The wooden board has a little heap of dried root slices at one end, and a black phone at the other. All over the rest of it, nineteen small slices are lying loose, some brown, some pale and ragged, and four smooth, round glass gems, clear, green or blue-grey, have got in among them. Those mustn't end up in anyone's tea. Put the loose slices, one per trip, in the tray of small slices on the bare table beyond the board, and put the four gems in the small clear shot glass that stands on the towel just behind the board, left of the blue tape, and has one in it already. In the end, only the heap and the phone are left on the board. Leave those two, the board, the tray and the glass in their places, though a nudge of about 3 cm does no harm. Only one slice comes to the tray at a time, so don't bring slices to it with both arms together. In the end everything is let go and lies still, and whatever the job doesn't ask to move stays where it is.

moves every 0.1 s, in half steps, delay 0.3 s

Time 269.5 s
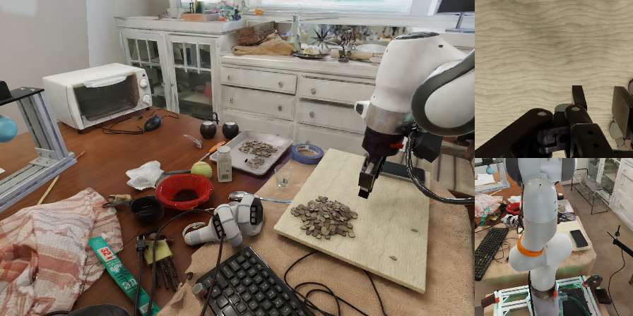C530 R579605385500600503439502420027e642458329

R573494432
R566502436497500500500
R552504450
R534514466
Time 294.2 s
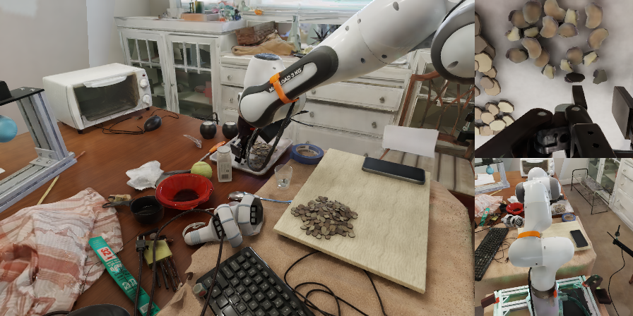C530 R503621452481597517443504418027e592513363

R510444496500500500540
R521418490499500499540
R536402482497498497540
R557402470496498496540
R577408459494498494533
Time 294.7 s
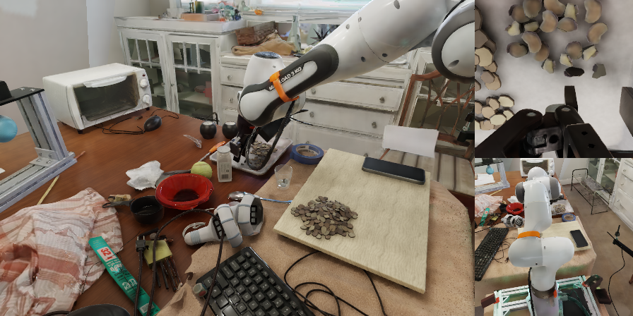C530 R502618453480596518443504418042e593511363

R593420449493498493525
R604430443492498491516
R608438439492498491507
R611440436492498494500
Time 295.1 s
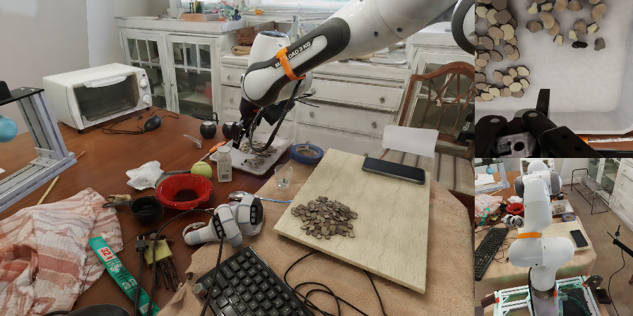C530 R505606453479596519444504417077e596502361

R611442436492498494500
R610440438493496496500
R608440439494496497500
R608438439494496497500
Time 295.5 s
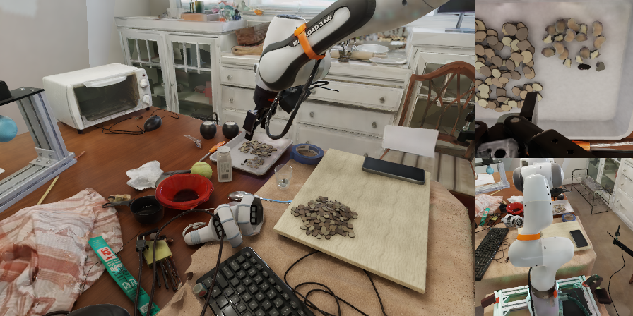C530 R516597449481597516444503417089e602490357

R607440441494498497500
R607440441494498497500
R604440440496496496500
R604440440496496496500
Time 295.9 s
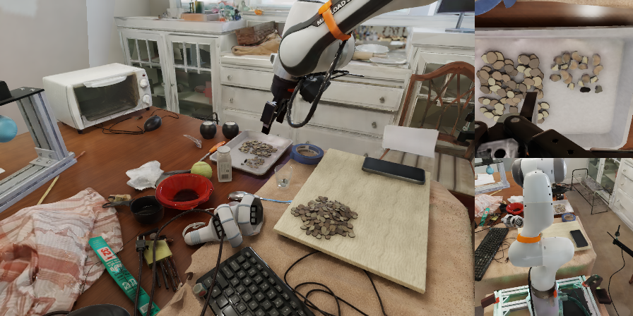C530 R528590444482597514445502416089e610479352

R605440439496496496500
R607440441496496496500
R584454452496496496500
R561470460499496496500
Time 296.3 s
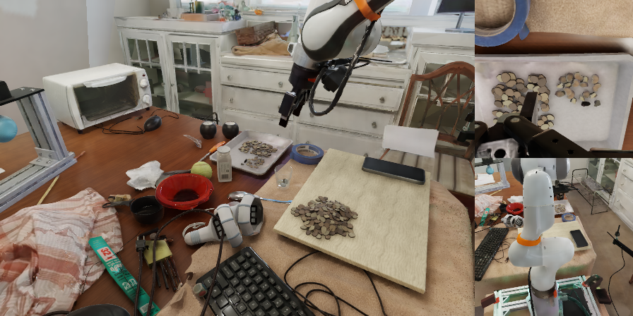C530 R539582440482598513446501416089e619471347

R540484469
R527494476
R521498482
R519496485
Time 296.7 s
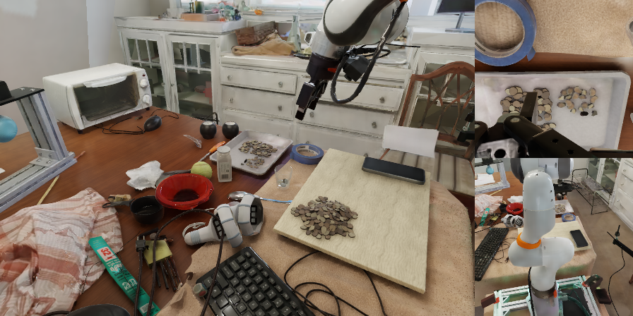C530 R548576436482598511446500416089e626465342

R514494486
R510492487
R506492492
R501496496
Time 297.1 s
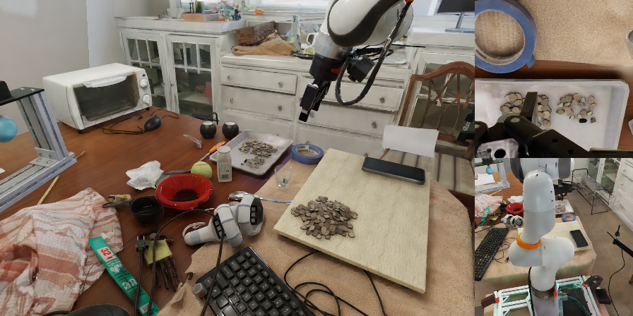C530 R550577434483598511447500415089e628465341

R500498500
hold
R500504503
R499504504
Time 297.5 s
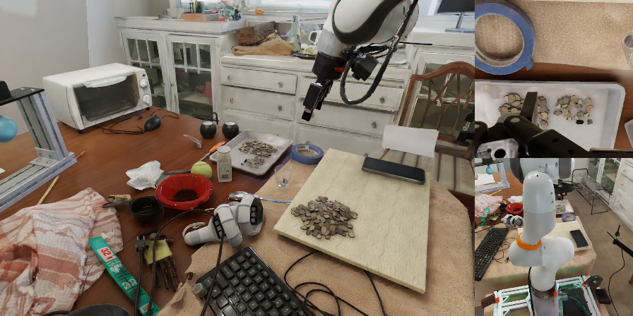C530 R551575433483598511448501414089e629463340

R497502503
R497502503
R497502503
R497502503
